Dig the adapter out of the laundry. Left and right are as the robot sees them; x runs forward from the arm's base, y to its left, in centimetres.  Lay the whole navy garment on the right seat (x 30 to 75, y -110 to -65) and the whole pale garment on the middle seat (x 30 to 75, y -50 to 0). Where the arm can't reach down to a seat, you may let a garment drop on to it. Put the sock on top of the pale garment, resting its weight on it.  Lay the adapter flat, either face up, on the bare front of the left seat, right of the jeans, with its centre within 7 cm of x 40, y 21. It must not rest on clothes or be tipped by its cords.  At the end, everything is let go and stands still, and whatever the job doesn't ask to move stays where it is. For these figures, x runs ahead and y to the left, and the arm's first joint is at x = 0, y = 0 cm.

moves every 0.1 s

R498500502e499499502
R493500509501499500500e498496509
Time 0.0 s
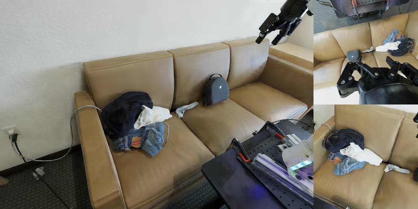C542 R615550403486598515404490474089e653463278

R485501519503497499500e495492520
R473502531505496499500e491487534
R460503543506494499500e485482549
R447507553507492498500e477480563
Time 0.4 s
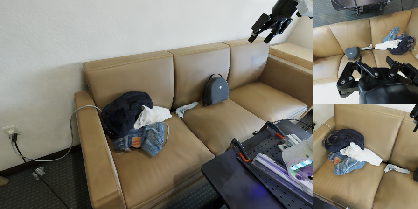C542 R610551408486597519405492471089e653461282

R433512561508491498500e468480575
R418519565508489498500e459483585
R404528566509488499500e448489592
R391537563510486499500e438497595
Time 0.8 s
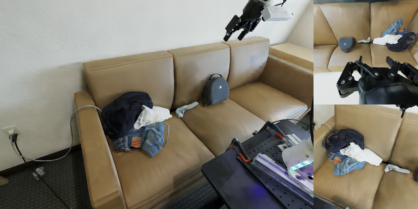C542 R590554424484595527409496460089e645456302

R380547557510485500500e429508594
R411537541507489500500e444510570
R405543534507489502500e440518566
R396549526508487504500e435528562
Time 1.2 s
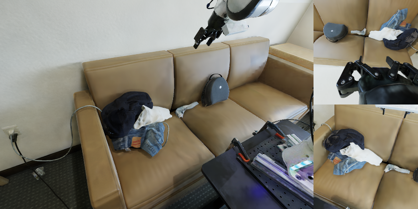C542 R560567435480593532415500447089e628457324

R377559516510484505500e424539561
R405549510508488504500e438533545
R402558501507488504500e433542541
R401564493508487505500e430551536
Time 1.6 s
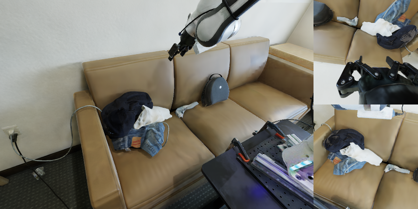C542 R526585435470588536425502434089e608468339

R392572480509485507500e425561531
R417556483507489506500e442549522
R419562475506488506500e443555517
R424562469506488507500e446559512
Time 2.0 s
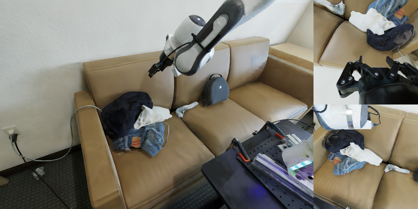C542 R501605426461585536434502425089e591482346

R423565459506487508500e446564507
R428568451506487509500e448567502
R438564452505488508500e454565498
R451555460504490507500e463558497
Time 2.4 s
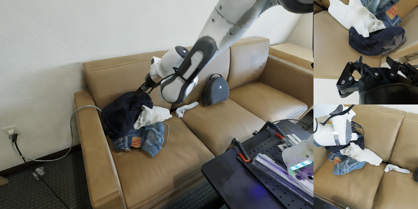C542 R482625408450580533445500417089e577498346

R463540472504493506500e473546496
R474524486504496505500e483532497
R482509497503498504500e491519499
R488500503503498502500
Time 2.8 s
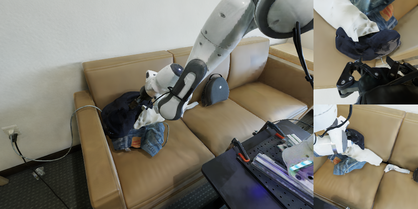C542 R476635402446578532448499414089e571508345

R492495506502499502500
R494494506
R495495505
R496496504
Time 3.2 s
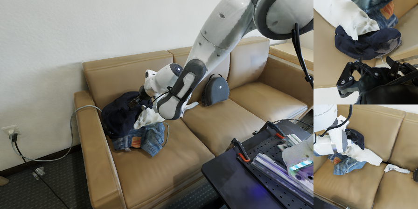C542 R475634402446578532448499414089e571509346

R497497504
R498499502
hold
hold
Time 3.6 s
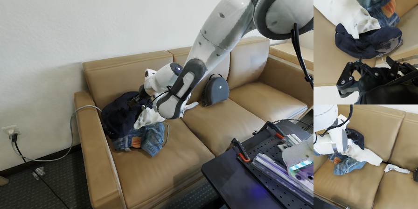C542 R474633403445577533449500414089e571509346

hold
hold
hold
hold
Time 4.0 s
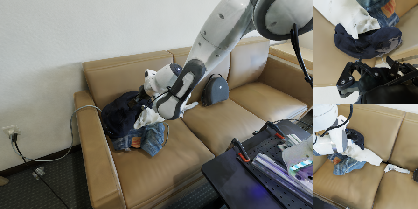C542 R474633403445577532449500414089e571509346

hold
R492511506
R485522511
R484524512
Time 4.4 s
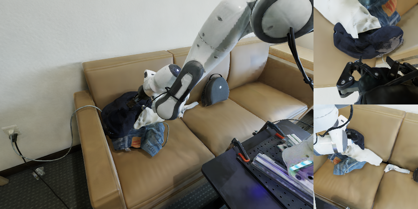C542 R473635404444576533449500414089e570512347

R480533515
R476537517500501499500
R475535516
R474534516
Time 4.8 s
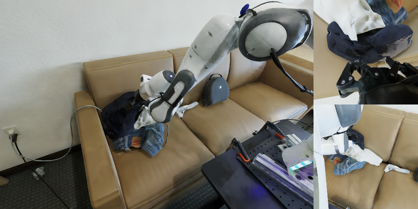C542 R468644408445576533448499415089e568523348

R475532515
R477528515
R481522512
R484518511
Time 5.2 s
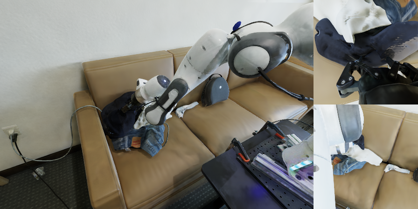C542 R463652412444576533448499415089e567534349

R486515509
R488513508
R490510506
R491509505
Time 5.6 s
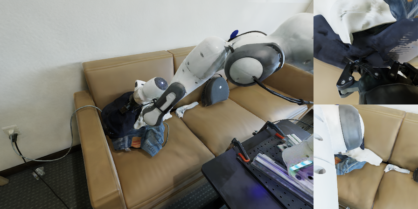C542 R460655414444576533448499415089e568540349

R492509504
R493509504
R493509503
R493509503
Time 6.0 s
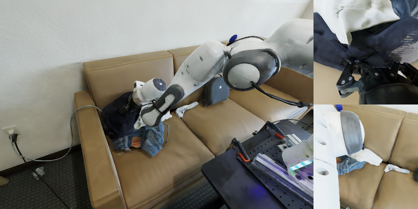C542 R459657415444576533448499415089e568544349

R494507502500500498460
R496505502500500498460
R497504500500500498460
R498502495500498497460e498499496
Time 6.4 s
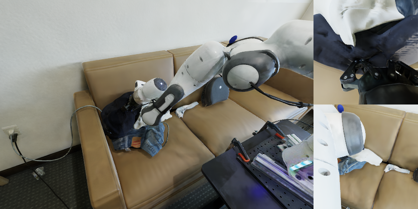C542 R460656417444575535446499416061e568544350

R495503491500497497460
R495506489500497497460
R498506486500497496460e497497495
R498505486500497496460
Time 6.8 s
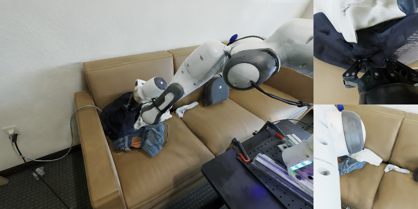C542 R460655418444575535446499416049e568543350

R498505486500497496460
R498506487499497496490
R499506487499497497490
R499506487499498497490
R499506487499498497490
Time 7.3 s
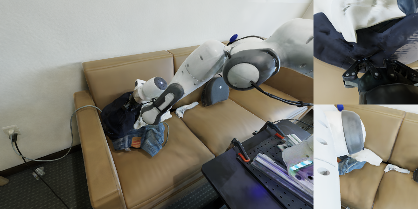C542 R460655418444575535446499416049e568543350

R499506487499498497490
R499506487499498497490
R499506488499498497490
R499506488499498497490
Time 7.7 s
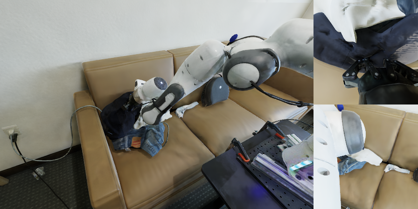C542 R460655417444575535446499416049e568543350

R500506488499498497490
R500506488499498497490
R500506489499499497490
R500506489499499497490
R502496487499499497490
R504486487499499497490
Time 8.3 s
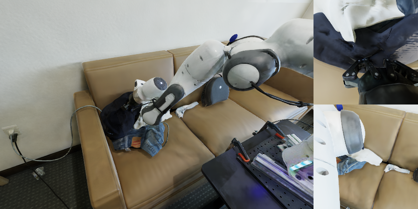C542 R459655417444575535447500415049e568542349

R508468485499499497490
R512451485499499497490
R517430486
R521414487
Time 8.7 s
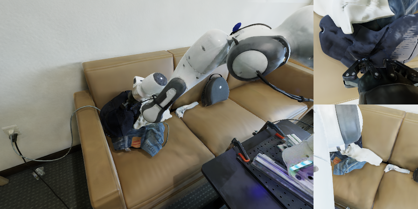C542 R459647413444576534449500414049e567533348

R521428490
R527425489
R532423488
R541419488499502498490
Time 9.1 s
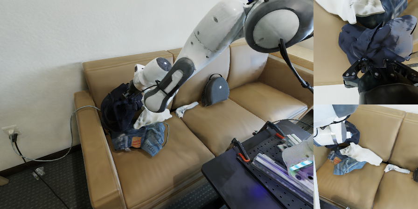C542 R462629410445577533449500414049e570514346

R536434490
R544433489499502498490
R550442490497503495490
R556445490496503493490
